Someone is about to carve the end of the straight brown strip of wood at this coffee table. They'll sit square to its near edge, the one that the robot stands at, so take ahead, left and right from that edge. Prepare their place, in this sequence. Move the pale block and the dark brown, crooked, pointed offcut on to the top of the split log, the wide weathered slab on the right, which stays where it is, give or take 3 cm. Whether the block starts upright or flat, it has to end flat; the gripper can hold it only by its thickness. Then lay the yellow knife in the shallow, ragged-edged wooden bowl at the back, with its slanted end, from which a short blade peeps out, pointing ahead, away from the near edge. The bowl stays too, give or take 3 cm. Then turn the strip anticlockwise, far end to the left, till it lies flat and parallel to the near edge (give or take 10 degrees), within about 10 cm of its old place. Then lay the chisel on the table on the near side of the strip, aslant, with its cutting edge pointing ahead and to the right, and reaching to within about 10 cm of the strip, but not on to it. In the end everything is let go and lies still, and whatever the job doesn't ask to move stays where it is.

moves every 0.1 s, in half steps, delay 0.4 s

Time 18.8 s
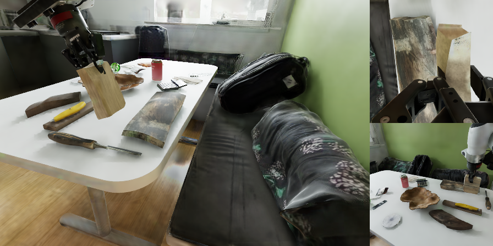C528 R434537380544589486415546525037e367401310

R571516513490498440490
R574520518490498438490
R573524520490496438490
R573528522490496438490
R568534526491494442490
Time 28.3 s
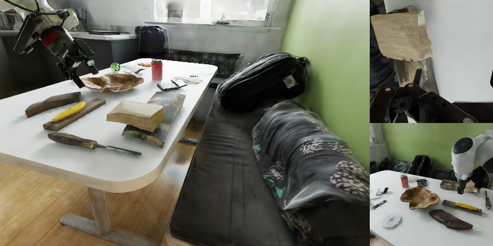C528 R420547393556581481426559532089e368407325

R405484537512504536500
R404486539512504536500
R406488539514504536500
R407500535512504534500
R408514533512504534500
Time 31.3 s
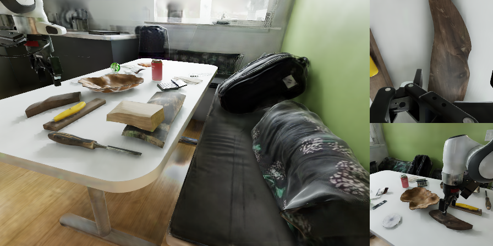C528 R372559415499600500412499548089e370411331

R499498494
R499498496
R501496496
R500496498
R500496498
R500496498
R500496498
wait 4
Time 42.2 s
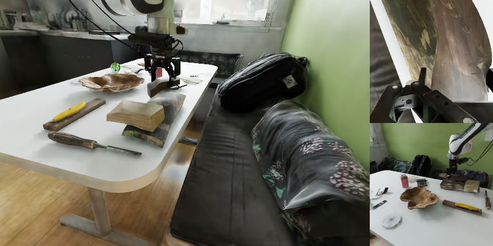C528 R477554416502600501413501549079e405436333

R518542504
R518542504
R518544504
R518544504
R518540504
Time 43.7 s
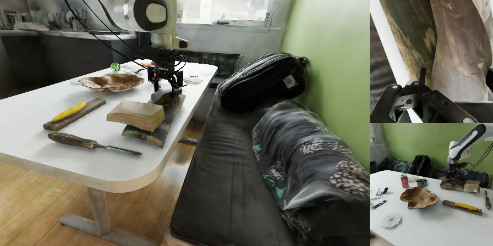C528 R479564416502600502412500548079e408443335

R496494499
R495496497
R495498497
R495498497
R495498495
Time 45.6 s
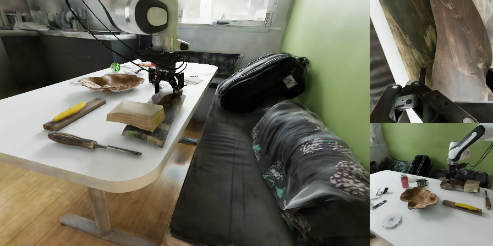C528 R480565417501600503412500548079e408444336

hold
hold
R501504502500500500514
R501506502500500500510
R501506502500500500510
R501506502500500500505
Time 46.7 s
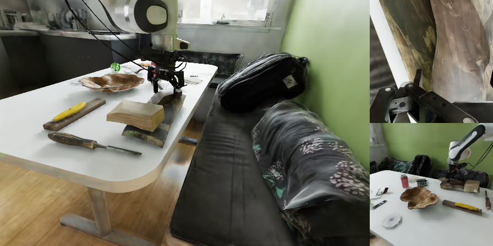C528 R480564417501600503412499548089e408443335

R474444488498556500500
R461462482498556500472
R452474476498556500472
R441486473498556500474
R435494472500556498485
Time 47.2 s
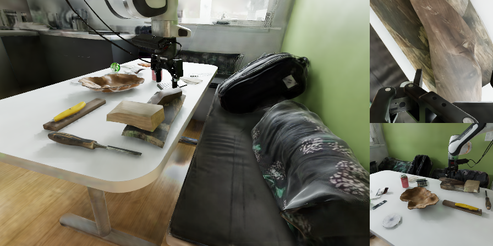C528 R480553418503600503430499571089e404437335

R431500471500556498495
R425504470501556496500
R425504470501556496500
R423504471503556497500
R423504471503556497500
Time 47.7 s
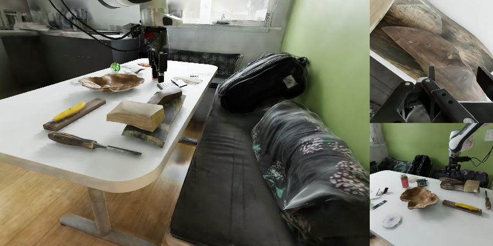C528 R471547415503600501460501592060e396429335

R425502472503556497500
R426502474501554496500
R426502476501554496500
R427502477503554497500
R429502479503554497500
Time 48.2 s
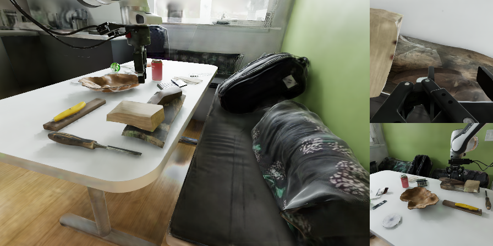C528 R458547410505600499495501600060e388421333

R431502477503554497500
R431502479501554496500
R432502482501554496500
R432502484501554494500
R434502484501554494500
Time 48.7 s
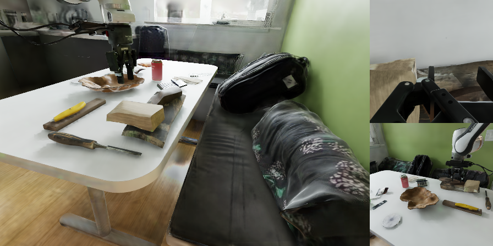C528 R445547405505600496531502595060e380415331

R436500483501554494500
R438500483501552494500
R440498484501552494500
R440498484501552496500
R440498484501552496500
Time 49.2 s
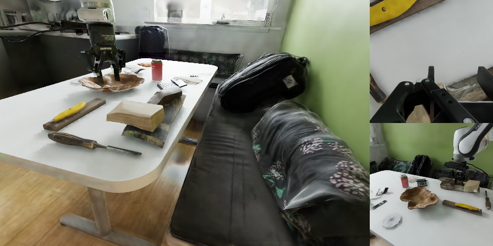C528 R433548401504600494560503580060e374411329

R440500486501554496500
R440500486501554496500
R441504488501554496500
R441508488501554496500
R449514490501550496500
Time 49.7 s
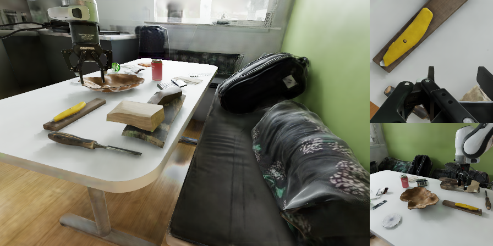C528 R420548396502600491586502550060e368407325

R456518494501544496500
R467520500503538497500
R476520505503530497500
R484518506503524497500
R489516510503520497500
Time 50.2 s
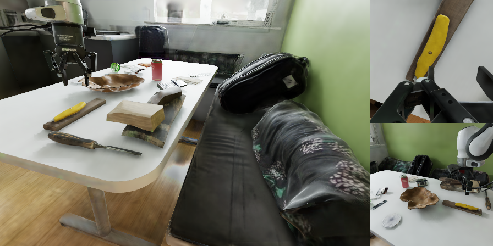C528 R409549391500599488598502517060e365405323

R491518512505518497500
R490518514505516497500
R491520512503516497500
R494518515503512497500e482510523
R500514516503506495500e484510523
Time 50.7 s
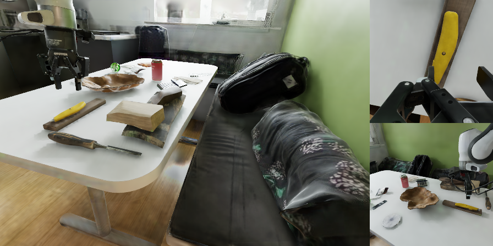C528 R404552389498599488600502498060e364405323

R504512519
R506512520
R508512518
R510512519
R508512516
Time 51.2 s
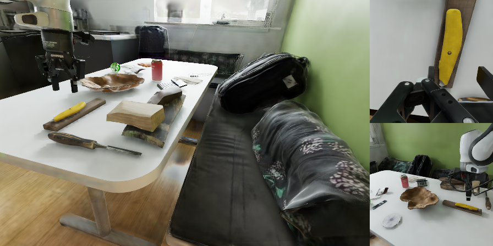C528 R402553388497599489599502489060e362405323

R505510514
R504506511
R504502509
R502498507
R501498504
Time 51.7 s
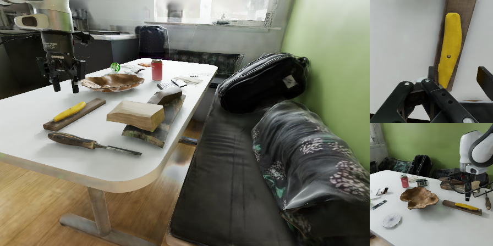C528 R402554389499599490599500489060e362406324

hold
R497498497
R497498497
R497498497
R497498497
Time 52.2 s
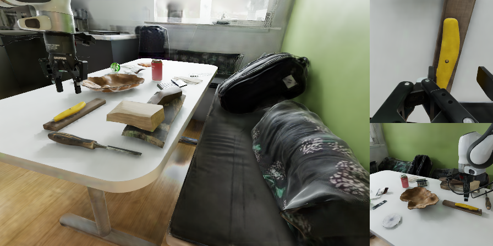C528 R403555391500600490599499490060e361407326

R497498497
R497498497
R497498497
R497498497
R497498497
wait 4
R501524496
R501544494
R502560492500500502500
R508564494
R512562495e494534552
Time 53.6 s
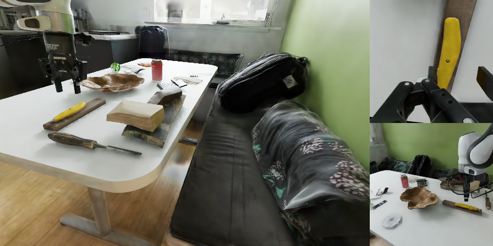C528 R403555391499599490599500489060e362407326

R513554499e488532549
R514546503503494497500
R515538506501494494500
R517534506501494494500
R519530507501494494500
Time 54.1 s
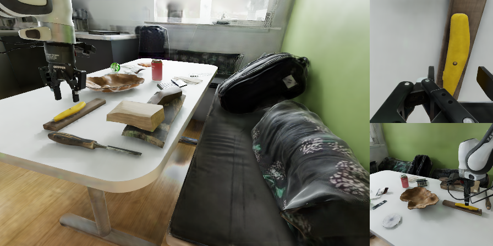C528 R401563389496599489599502487060e362410331

R519530507503494495500
R519528507503494497500
R517524508503494497500e487520528
R514520510503494497500e486518523
R516516510501492494500
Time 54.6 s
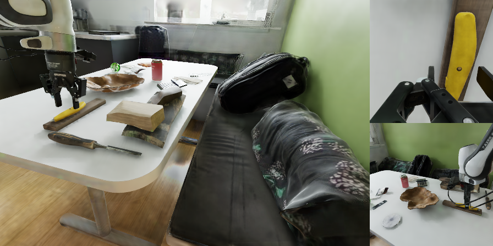C528 R400568388496599488599502486060e361412335

R519512509501492494500
R519510507501494494500
R519510505501494494500
R518508504501496496460
R512508503501496496460
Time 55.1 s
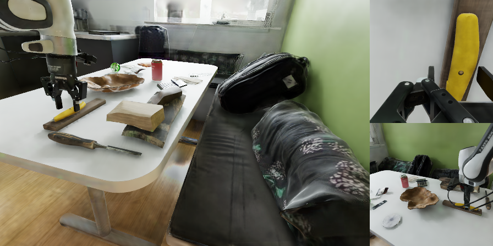C528 R400570388496599489599503487060e360414337

R505504503500498498460
R500502502500498500460
R498500501500500500463
R498498500500500500466
R498498500500500500466
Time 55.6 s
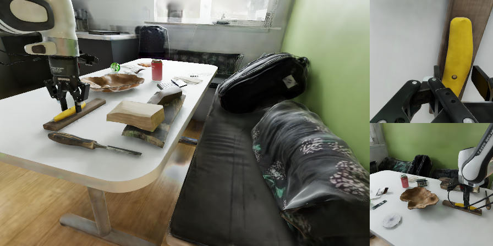C528 R403571389498599489599500489042e359415338

R498498500500500500467
hold
hold
hold
hold
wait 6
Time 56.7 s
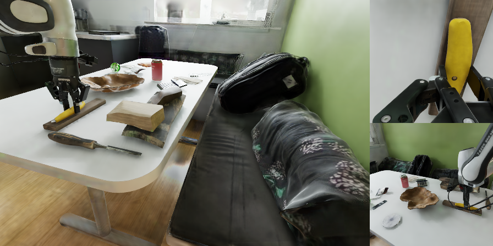C528 R403571389499599489599500490034e359415339

R502476499500486500490
R502454500500468500490
R502436507500454500490
R498422510501446502490
R493422511499444504490
R491428512499442504490
R493440519497442503490
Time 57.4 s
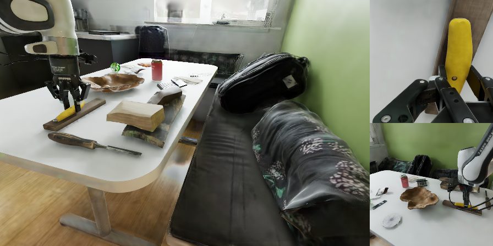C528 R404570390501599489600499498034e359415338

R494450525497442503490
R497460536495442503490
R501468548496440501490
R502478560496440501490
R505486567496440501490
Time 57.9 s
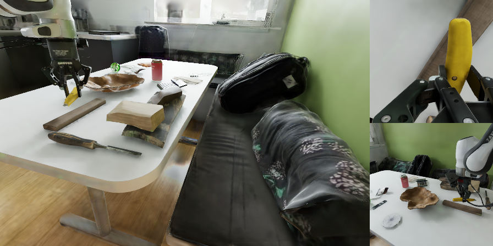C528 R404559395504600492595499532034e359410331

R510496572494442501490
R515504576494442499490
R517510576492442498490
R517512576492440498490
R516512578492440498490
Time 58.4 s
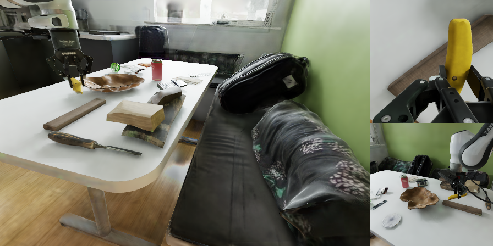C528 R403553405506600495578499563034e359410331

R516510578494442499490
R516510578494442501490
R516510578494442501490
R516510578492442498490
R516510578492442498490
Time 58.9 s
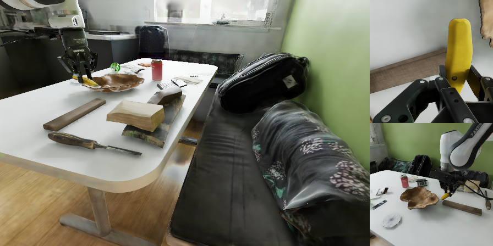C528 R404553418509600497553498585034e359414337

R514510577494440499490
R514510577494440499490
R517510576494442499490
R517512576494442499490
R517512576494442499490
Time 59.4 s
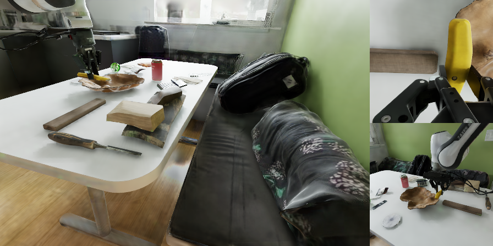C528 R405553434510600501517498599034e362420343

R514512577494442499490
R514512577494442499490
R514512577494442499490
R514514577494442499490
R517516576494442499490
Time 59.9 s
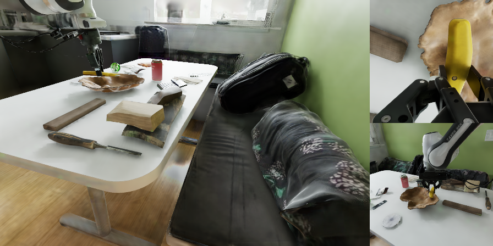C528 R406553448510599504481498598034e366427349

R515520574496442499490
R516524570496442499490
R518530564496442499490
R516534561496442499490
R516540555496442499490
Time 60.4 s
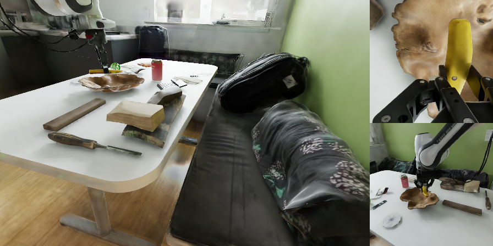C528 R407553461509599507447499585034e370435354

R515546551496442499490
R515552543496444499490
R514554534498450500490
R514548526498460500490
R514542518498472500490
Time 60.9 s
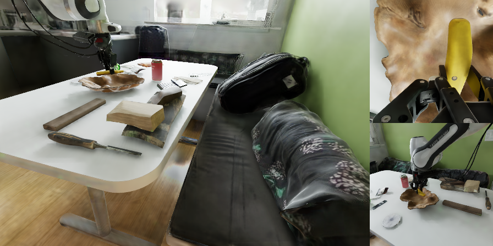C528 R408556470506599509423499564034e374445358

R511536513498482500490
R510530509498488500490
R509526506498492500490
R509524504498494500490
R509524504498494500490
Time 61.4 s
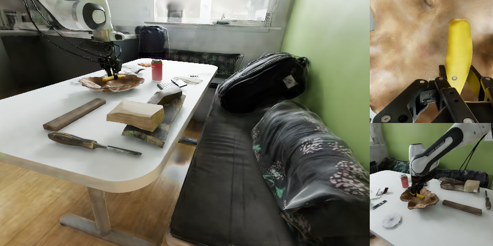C528 R408565476504599511408499538034e377456361

R510524502498494500490
R510520502498494500490
R510514502
R510510502
R510506502
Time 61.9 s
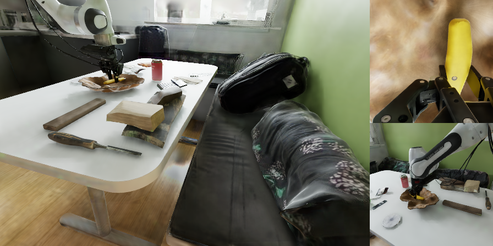C528 R408569476503599510406500535034e378459362

R510506500
R508506500
R504506499
R502504500
hold
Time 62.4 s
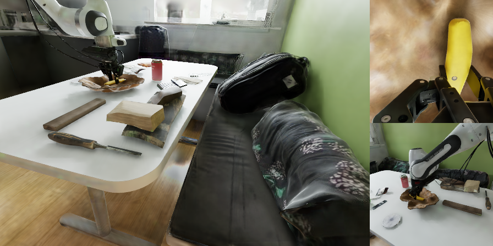C528 R409570477503599510406500533034e378461362

R496502499
R496502499
R496502499
hold
R499500498500500500522
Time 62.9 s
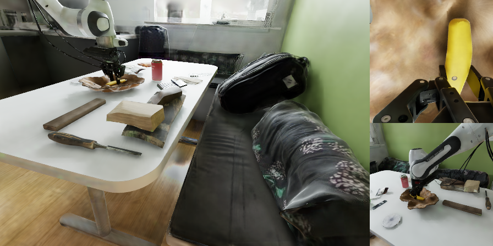C528 R410571477503599510405500533034e379463362

R499500498500500500522
R499500498500500500522
R499498498500500500515
R498452493498500500506
R497406487498498501500
R496394458496498501523
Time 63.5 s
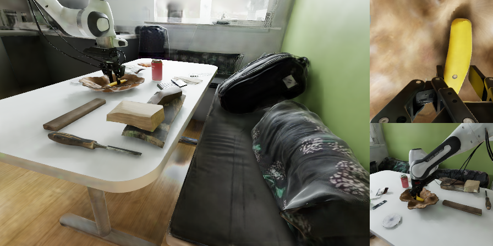C528 R410571477503599510405500532040e379463362

R492398428493496502523
R491420399493496502520
R488450376491498504511
R486472367493498504500
R485484365
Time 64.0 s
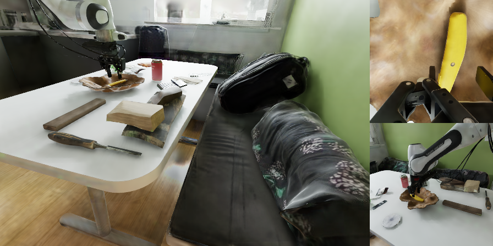C528 R410562477504599510405500532063e379458360

R485488392
R483486391
R483484389500498502500
R483482381
R487480400
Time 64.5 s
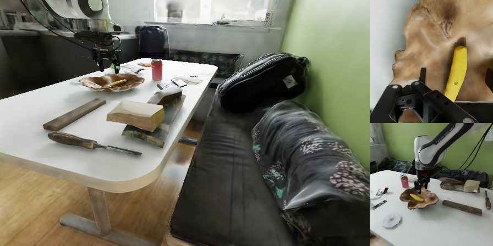C528 R410556462503600506405501530079e379440353

R490480397501500502500
R489480392
R489482384501500502500
R488482405
R488480403501500502500
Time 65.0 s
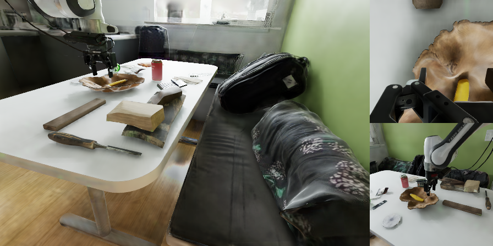C528 R408556446502600504404501528079e379429346

R487478398501500502500
R487480390501500504500
R489480407
R488480405
R487480400501502502500
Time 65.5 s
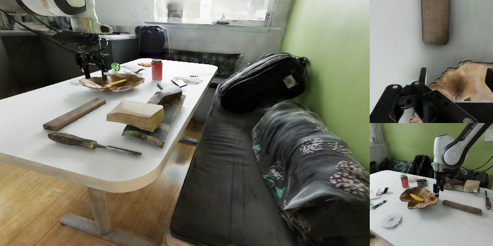C528 R407556431502600502404501526079e378421339

R486480396
R488480411
R490484422503502503500
R490488430
R492494438
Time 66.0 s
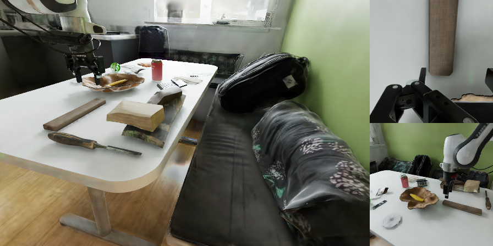C528 R406556416501600499403501524079e377414332

R492494447
R493494453
R495492462504504501500
R496490466
R497488468
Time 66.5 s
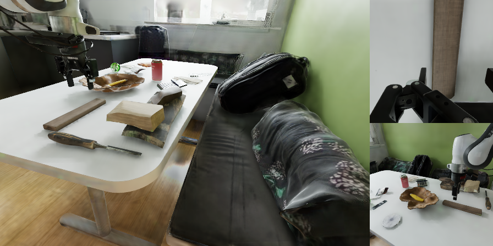C528 R405557404500600498403500523079e375410327

R497488468
R499488469
R500488473
R501486480506504501500
R502484484506504501500
